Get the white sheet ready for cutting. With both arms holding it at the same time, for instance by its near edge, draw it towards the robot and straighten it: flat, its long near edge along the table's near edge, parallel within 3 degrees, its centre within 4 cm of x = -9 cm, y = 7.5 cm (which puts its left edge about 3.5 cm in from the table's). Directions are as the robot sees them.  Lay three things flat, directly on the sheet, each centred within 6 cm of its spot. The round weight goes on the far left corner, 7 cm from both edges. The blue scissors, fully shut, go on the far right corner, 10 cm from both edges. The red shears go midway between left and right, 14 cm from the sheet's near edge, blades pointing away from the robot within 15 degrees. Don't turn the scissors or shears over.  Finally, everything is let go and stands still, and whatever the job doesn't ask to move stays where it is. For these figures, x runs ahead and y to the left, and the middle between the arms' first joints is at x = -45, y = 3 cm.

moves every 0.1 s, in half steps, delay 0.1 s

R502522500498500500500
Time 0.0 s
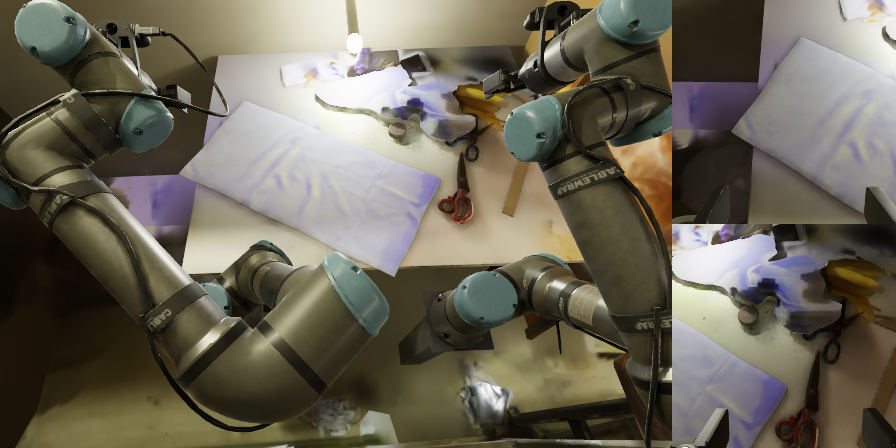C562 R588635400495586551600501507087 L407636391495587549600502506087

R504542502496502500500
R508588503490504501500
R511616505484508500500
R513648505476510500500
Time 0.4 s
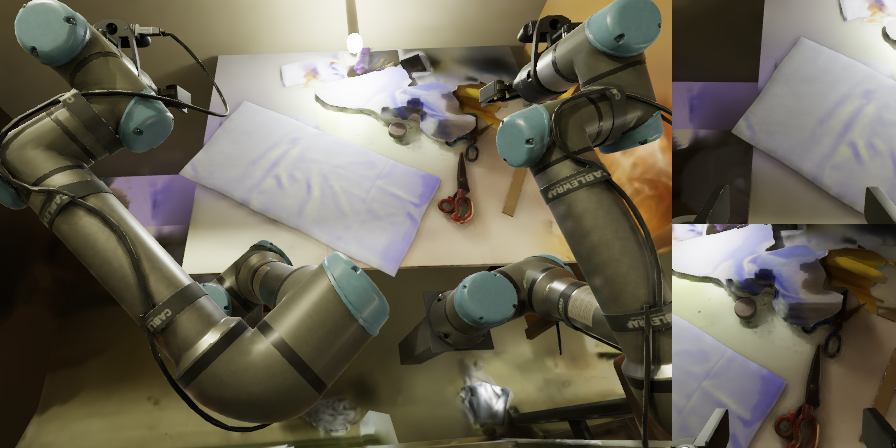C562 R589645401496588548600502505087 L407636391495587549600502506088

R513654505474512501500
R513658505470514501500
R513658505470514501500
R513658505468514501500
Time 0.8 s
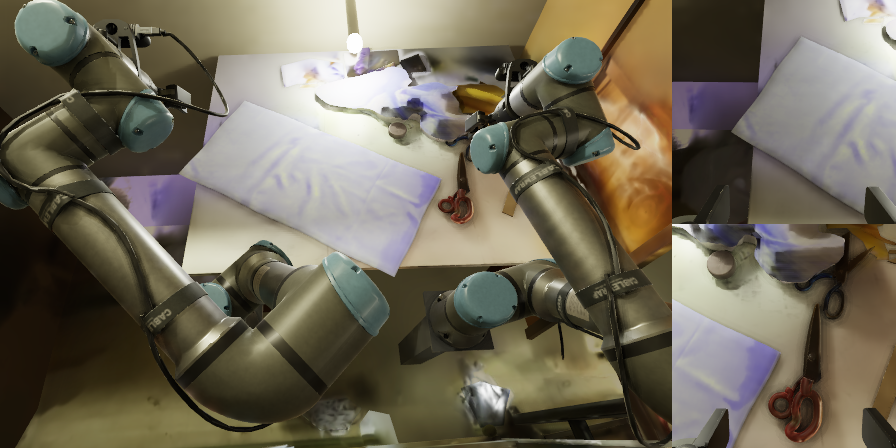C562 R591676402499595530600502496087 L407636391495587549600502506088

R514658503468514501500
R514656503468514501500
R514658503470514501500
R513650505476512500500
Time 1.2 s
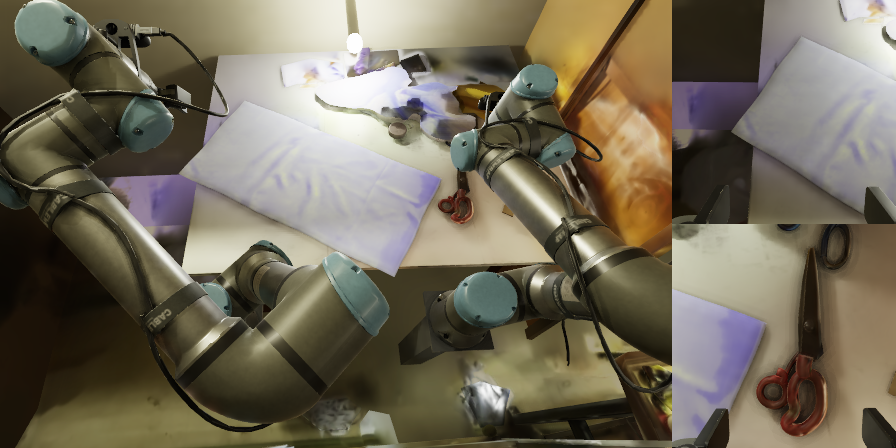C562 R594701402500599513599501489087 L407636391495587549600502506088

R513644505480510500500
R510608503486506501500
R508580501490504501500
R504536500
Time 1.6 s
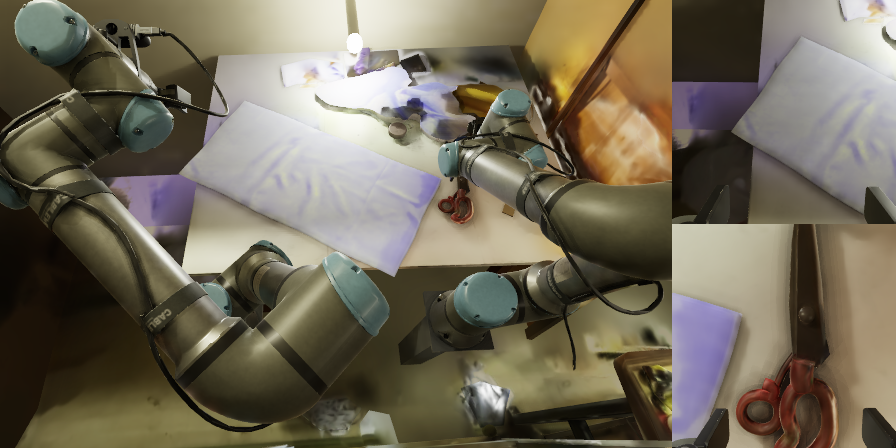C562 R596725403500600501599500483087 L407636391495587549600502506088

R502516500
R500500498
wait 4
R502524504
R503548510
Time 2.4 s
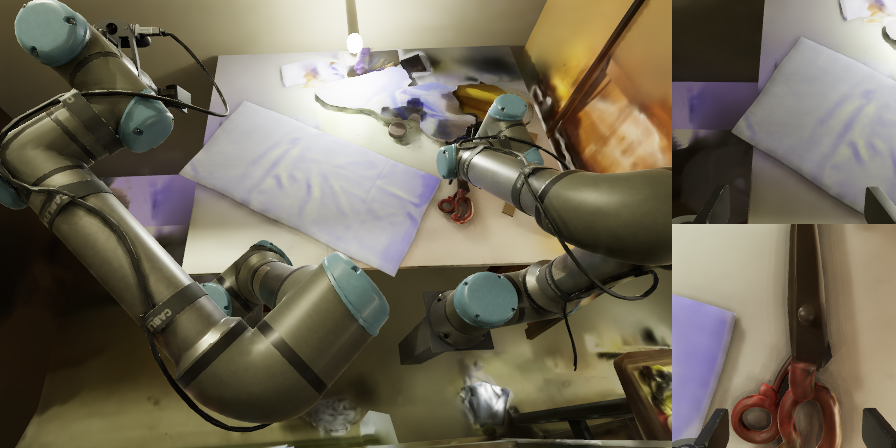C562 R596728403500600500598500482087 L407636391495587549600502506088

R503574508
R502578504
R502562498
R502542500
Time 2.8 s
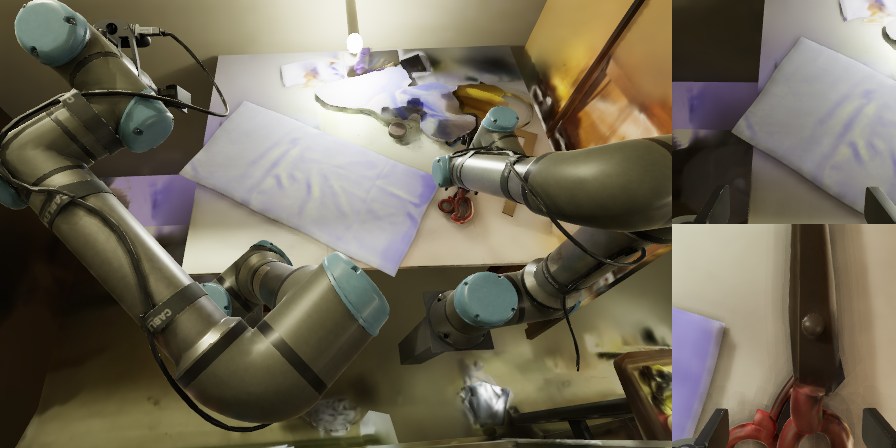C562 R596740404500600500598500482087 L407636391495587549600502506088

R500518498500500500460
R500508500500500500460
R500500498500500500460
R500498502500500500460
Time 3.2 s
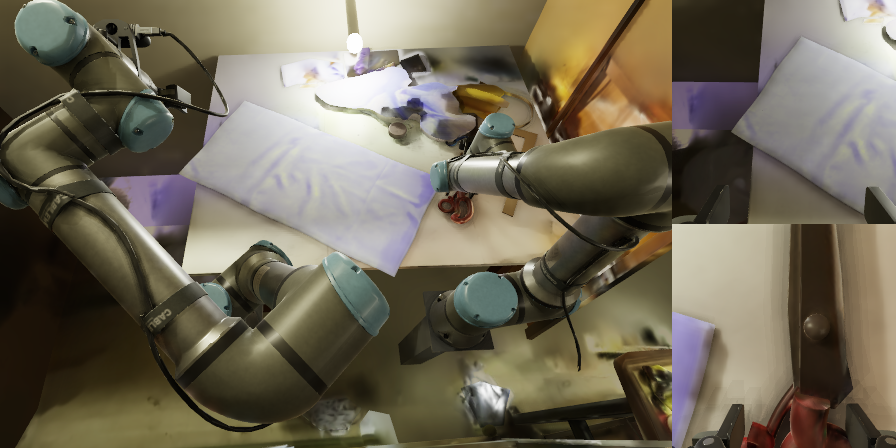C562 R596744404500600500598500482057 L407636391495587549600502506088

R500498500500500500460
R500496502500500500460
R500490502500500500460
R500484500
